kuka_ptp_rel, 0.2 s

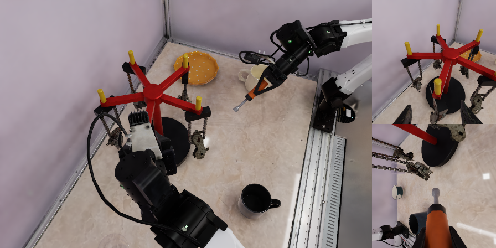R joints 25 63 52 -30 -24 47, 265 -199 216, 45 66 -61, 2 -69 -73, 24. L joints -16 96 100 -27 32 13, 444 181 376, 60 -72 -34, -77 -64 -1, 54. Camera 242 413 885, 23 -50 -83, -91 -41 0

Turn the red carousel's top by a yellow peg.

R: GRIP(0.0)
L: PTP_REL {A1 -0.08, A2 0.26, A3 0.34, A4 -0.24, A5 -0.13, A6 0.12}
L: GRIP(54.4)
